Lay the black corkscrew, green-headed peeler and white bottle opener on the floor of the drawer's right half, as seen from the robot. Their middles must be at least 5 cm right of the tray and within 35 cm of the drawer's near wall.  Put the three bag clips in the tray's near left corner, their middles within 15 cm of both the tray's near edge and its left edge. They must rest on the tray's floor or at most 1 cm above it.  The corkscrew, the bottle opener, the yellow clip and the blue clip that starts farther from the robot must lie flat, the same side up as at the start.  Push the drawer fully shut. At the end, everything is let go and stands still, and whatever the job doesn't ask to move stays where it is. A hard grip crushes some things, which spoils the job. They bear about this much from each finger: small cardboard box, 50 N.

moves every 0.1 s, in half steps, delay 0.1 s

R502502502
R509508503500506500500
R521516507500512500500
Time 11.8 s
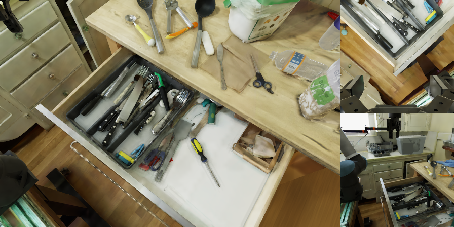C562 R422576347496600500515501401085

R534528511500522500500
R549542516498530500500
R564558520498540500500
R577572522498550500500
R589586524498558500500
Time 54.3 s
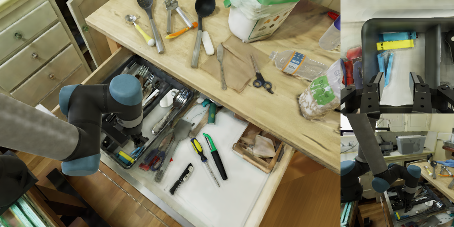C562 R463684319491599489423500563034

hold
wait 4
R500512500
R498524500
R498536500
R498546500
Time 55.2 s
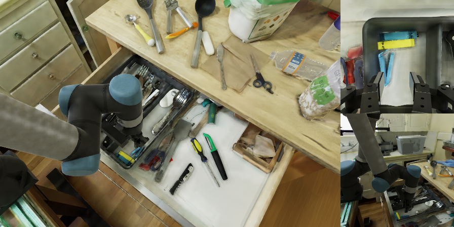C562 R463685319492599489423500563034

R498550500
R498552500
R496550501
R496542501
R496534501
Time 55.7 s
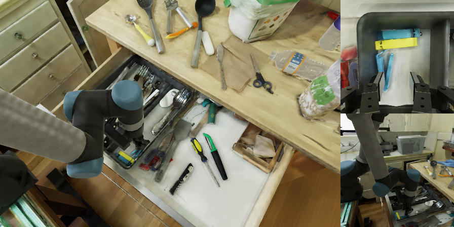C562 R463691319492599489423500563034

R496526501
R496522501
R496518501
R496516501
R491514506
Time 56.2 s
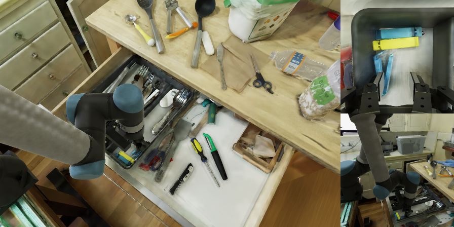C562 R463694319492599489423500563034

R486510510
R482508515
R479506518
R475506520
R473506523
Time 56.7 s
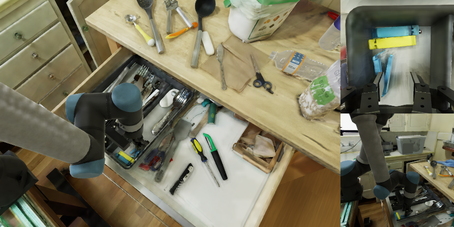C562 R462695321492599489423501563034

R473498523
R473492521
R482490511502500500500
R490490504506500497500
R497492496508500497500
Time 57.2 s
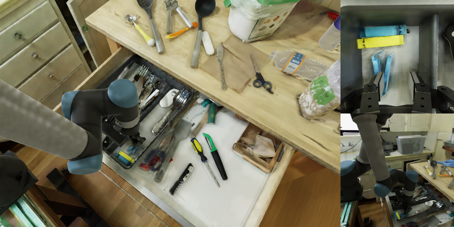C562 R459694323492599489423501563034

R503494493507500495500
R507496491507500495500
R506496489507500495500
R508496489507500495500
R506498489507502495500
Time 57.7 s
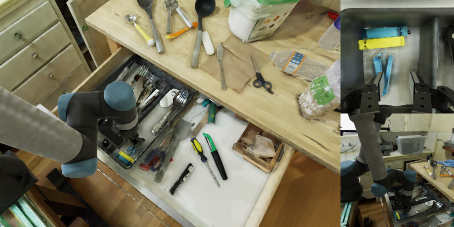C562 R460693322495600493422500563034

R507498491507502495500
R507498491506502497500
R507498493506500497500
R505498493
R505498493506500497500
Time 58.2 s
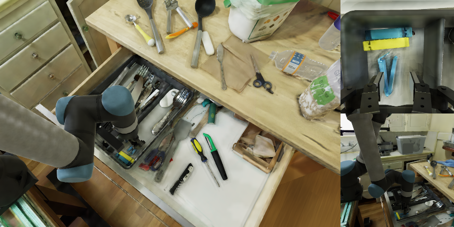C562 R461693321497600496423500563034

R505498493
R505498493505500495500
R505498493505500495500
R505498493505500495500
R505498493
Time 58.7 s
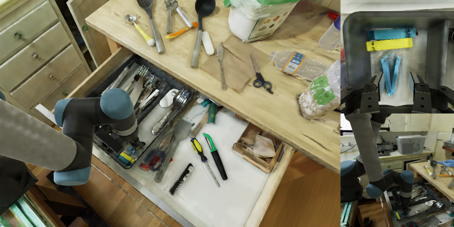C562 R461693320499600498422500563034

R505498493
R505498493
R503498495
R504498497
hold
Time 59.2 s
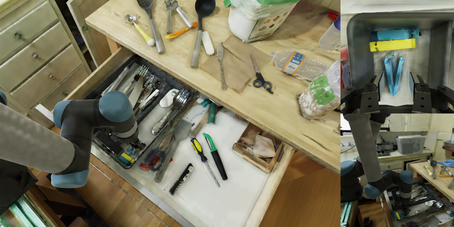C562 R462693319500600499422500563034

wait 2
R500504500
R500508498
R502512498
R502514498
R500514498
R500514500
R500514500
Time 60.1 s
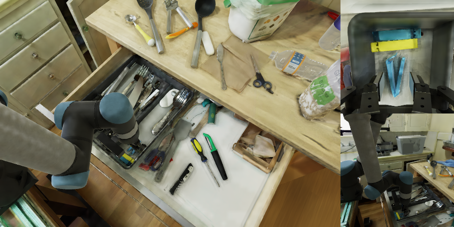C562 R462694319500600499423500563034

R502512500
R502512500
R502512500
R502512500
R502512500
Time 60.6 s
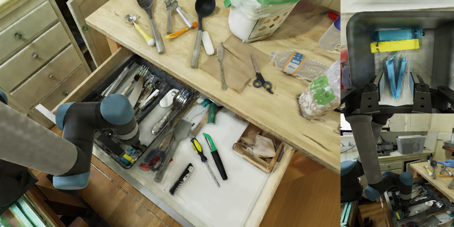C562 R463695319500600499423500563034

R500512498
R500512498
R500512498
R500512500
R500510500
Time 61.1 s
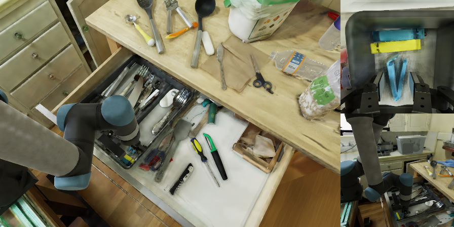C562 R463696319500600499423500563034

R500508500
R500506500
R500504500
hold
hold
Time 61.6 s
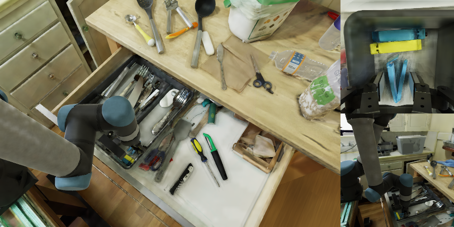C562 R463697319500600499423500563034

hold
hold
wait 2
R500500500502500500466
R500500500502500500466
R500500500502500500466
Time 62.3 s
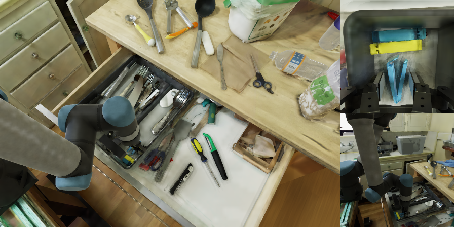C562 R463697319500600500422500563034

hold
R498500500500500500475
R498496500500500500478
R498496500500500500478
R498496500500500500478
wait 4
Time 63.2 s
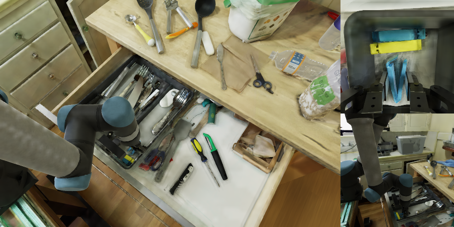C562 R463697319500600500422500563022

R500466500
R500430500
R500398500
R500376500
R500400500
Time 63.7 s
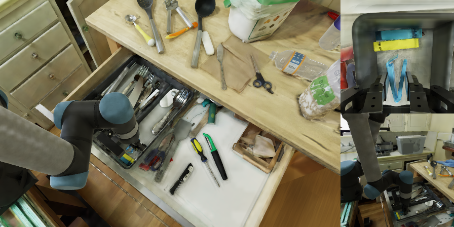C562 R463688319500600500422500563022

R500428500
R500458500
R502478500
R502490500
R504496499
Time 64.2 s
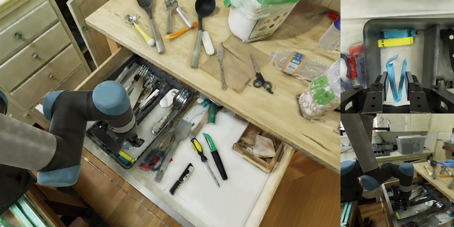C562 R462680319500600500422500563022

hold
hold
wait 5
R492502515
R474504553
R442506605
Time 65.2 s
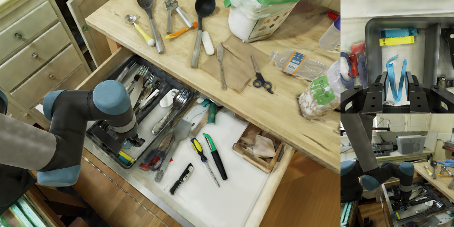C562 R463679319500600500423500563022

R404510658
R364512697
R380512661
R357512665
R343512653
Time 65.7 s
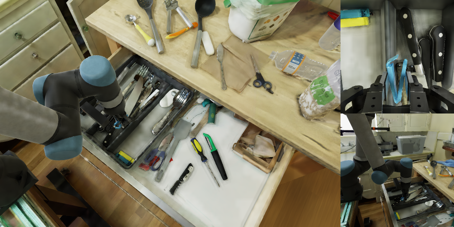C562 R448681343500600500423500563022

R338512640
R358510612
R395508576
R432504544
R461504523
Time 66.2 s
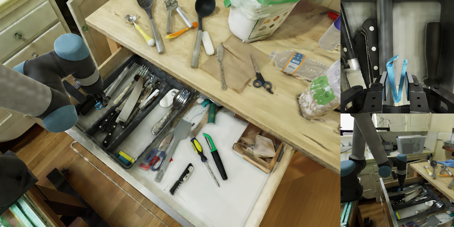C562 R429682360500600500423500563022

R479502509
R488502504
R492502501
R494500501
R496500499
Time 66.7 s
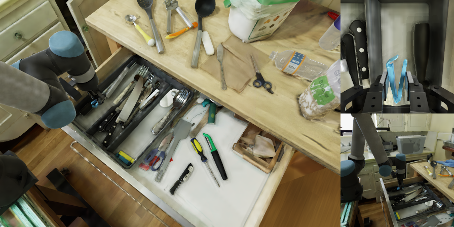C562 R427682361500600500423500563022

hold
hold
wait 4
R502510500
R502522500
R502530500
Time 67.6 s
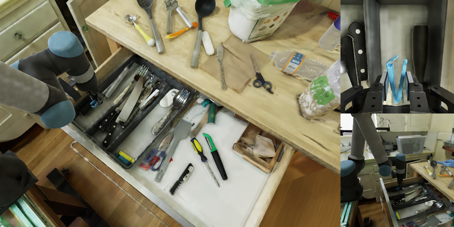C562 R426683361500600500422500563022

R502536500
R502538500
R502536500
R502532498
R502530498
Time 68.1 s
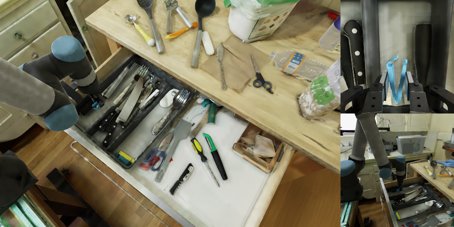C562 R427687361500600500422500563022

R500526498
R500526500
R500524500
R500522500
R500520500
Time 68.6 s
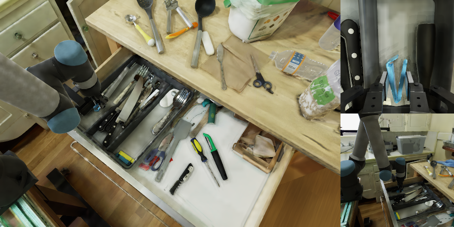C562 R427691361500600500422500563022

R500518500
R500518500
R500516500
R500514500
R500514500
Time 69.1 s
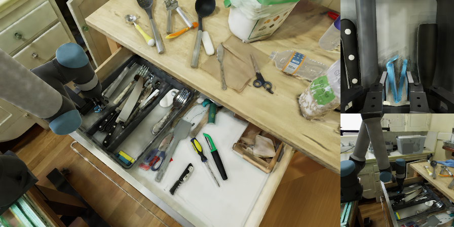C562 R427693361500600500422500563022

R500512500
R500512500
R500512500
R500512500
R500512500
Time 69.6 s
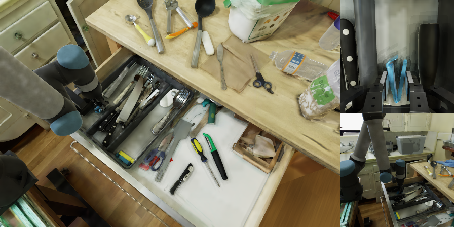C562 R427695361500600500422500563022

R502510500
R502510500
R502510500
R502512500
R502510502
